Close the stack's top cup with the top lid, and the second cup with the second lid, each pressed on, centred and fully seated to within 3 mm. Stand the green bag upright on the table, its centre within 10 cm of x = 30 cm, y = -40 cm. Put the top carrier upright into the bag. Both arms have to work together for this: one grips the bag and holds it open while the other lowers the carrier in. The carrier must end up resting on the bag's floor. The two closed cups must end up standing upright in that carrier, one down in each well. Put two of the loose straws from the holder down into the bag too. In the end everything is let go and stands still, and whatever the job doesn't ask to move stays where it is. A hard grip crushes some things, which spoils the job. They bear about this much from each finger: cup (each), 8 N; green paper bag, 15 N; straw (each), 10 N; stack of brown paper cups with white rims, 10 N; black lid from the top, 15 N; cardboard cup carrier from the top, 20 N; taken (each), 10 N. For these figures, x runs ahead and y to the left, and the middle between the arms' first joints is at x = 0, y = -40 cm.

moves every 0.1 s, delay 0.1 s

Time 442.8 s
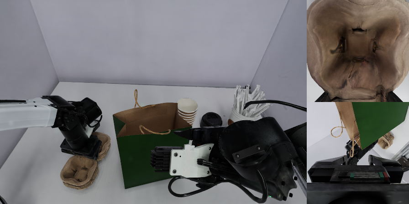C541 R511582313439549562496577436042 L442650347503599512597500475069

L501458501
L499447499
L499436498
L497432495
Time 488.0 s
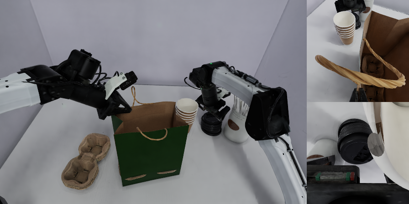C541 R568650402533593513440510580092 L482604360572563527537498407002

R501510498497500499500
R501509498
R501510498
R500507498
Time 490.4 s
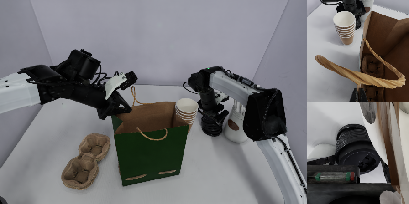C541 R568655402535593510441514579092 L482604360572563527537498407002

R499497500
R500497500
R500497500
R500497500
R499494501
R499492501
R499492501
R499492503
R498494504
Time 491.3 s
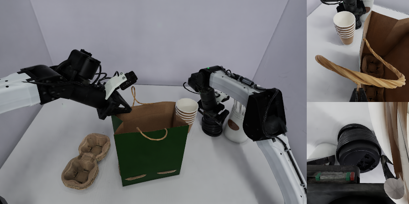C541 R568655401535593509441515579092 L482604360572563527537498407002

R498495504
R498496504
R498496504
R498496504
R498497504
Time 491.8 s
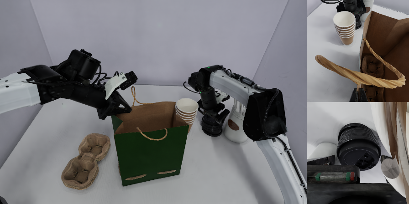C541 R568654401535593509441514579092 L482604360572563527537498407002

R499499502
R500502500
R500503499
R500503499
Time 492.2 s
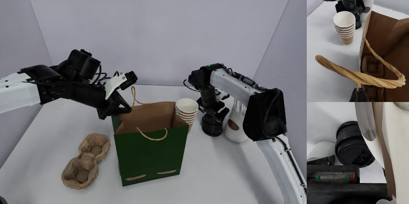C541 R568652402534593511441513579092 L482604360572563527537498407002

R500503499
R500503499
R500503499
R500503499
R500503500
R500503500
R500503500
R500503500
R500503499
R500503500
R500503500
R501503500
R500503500
R501503498
R501505496
R502506495
R502505494
R501498499
R500494500
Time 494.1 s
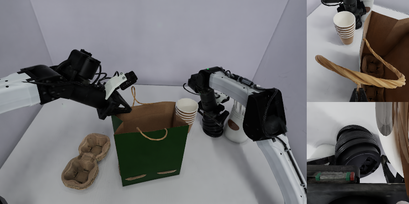C541 R569656400535593508441516579092 L482604360572563527537498407002

R500492500
R500492500
R501492500
R501492500
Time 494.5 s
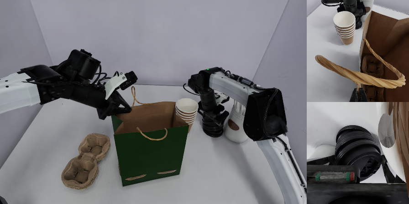C541 R569656400535593508441515579092 L482604360572563527537498407002

R500492500
R500492500
R500493500
R500493500
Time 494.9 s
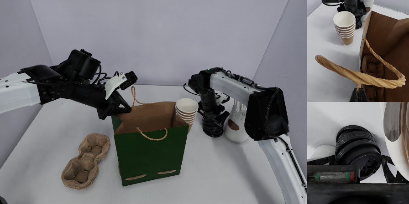C541 R569656400535593509441514579092 L482604360572563527537498407002

R499494501
R499496501
hold
hold
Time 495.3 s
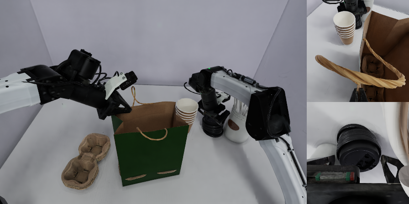C541 R569654400534593510441514579092 L482604360572563527537498407002

R500499501499500500483
R500500501499500500483
R500499501500500500488
R500502500500500500492
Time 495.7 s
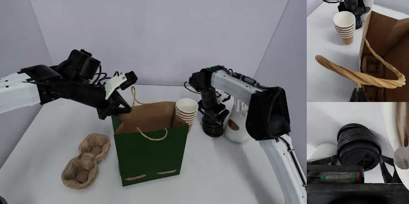C541 R569653400534593510441513579084 L482604360572563527537498407002

R500504499499500499492
R500504499499500499492
R500504499
R501503500
R501503500
R501503500
R500503500
R500503501
R501503501
R501504501
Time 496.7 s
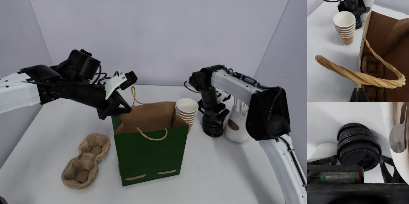C541 R568653400534593510441513579084 L482604360572563527537498407002

R501505499
R501505499
R501504499
hold
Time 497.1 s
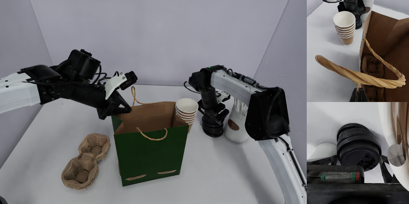C541 R568654401534593510441514579084 L482604360572563527537498407002

hold
hold
R500501500500500500509
hold
hold
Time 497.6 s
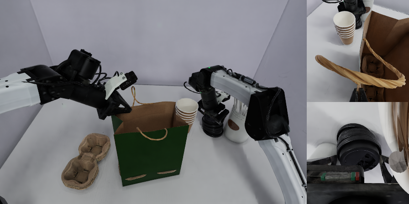C541 R568654400534593510441514579085 L482604360572563527537498407002

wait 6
R500496501501500500500
R499491502502500501500
R498485504503500501500
R498480505505500502500
R495471506507500503500
R493464507508499504500
R488453506511498505500
R483443505513497506500
R481432501515496507500
R478423500517496508500
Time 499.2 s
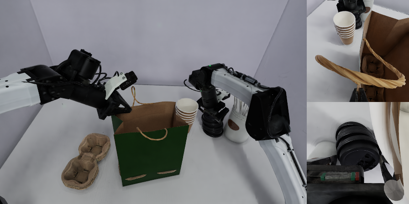C541 R567650401533594513440510579085 L482604360572563527537498407002

R483415498518495509500
R488413496519496509500
R488424495515489507500
R486437494511481504500
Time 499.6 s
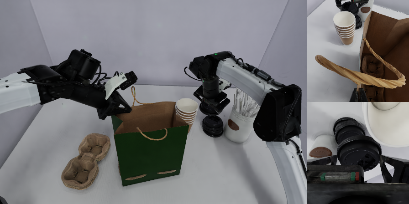C541 R562633401526593526437496577085 L482604360572563527537498407002

R481456494506474500500
R479471493502470498500
R477478495501468497500
R476478496501467498500
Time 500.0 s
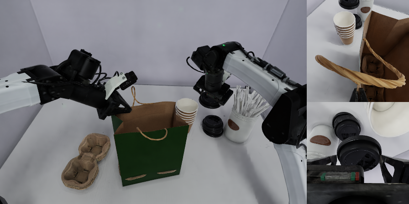C541 R559624399522592533423495563085 L482604360572563527537498407002

R475473497502467499500
R474470497502467501500
R473470496502466502500
R472470497503466503500
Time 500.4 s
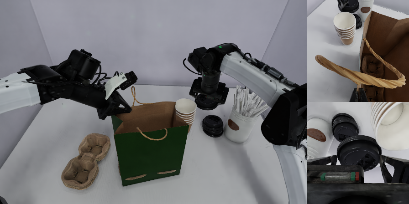C541 R555625398518593533408503540085 L482604360572563527537498407002

R471468498503466504500
R471467497504465505500
R470469496503465505500
R469470495503464506500
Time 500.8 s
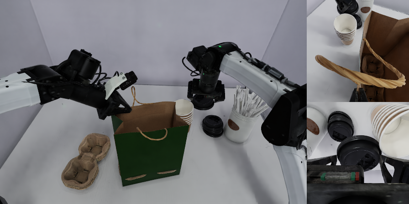C541 R551624398510594533401506513085 L482604360572563527537498407002

R469471495503464506500
R468472494502464507500
R468472494502464507500
R469472495502466507500
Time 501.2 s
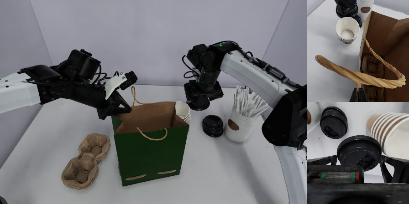C541 R546623397500595531401505484085 L482604360572563527537498407002

R474477496502473506500
R479488495501479505500
R482499495500484504500
R484503496499486503500
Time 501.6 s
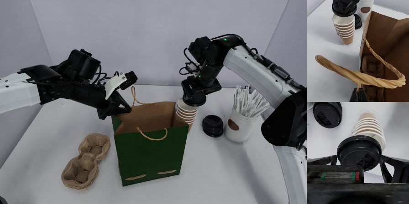C541 R542618397491595531407503464085 L482604360572563527537498407002

R484504497500487504500
R483500499501488505500
R484501500501490505500
R485495501503492505500
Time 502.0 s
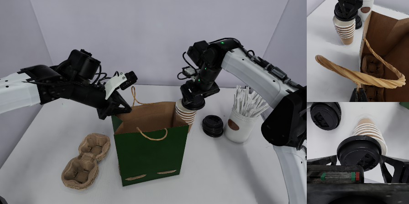C541 R541622395489596527410503456085 L482604360572563527537498407002

R485493502503494506500
R486493501503495505500
R486490501503496506500
R487490501503496506500
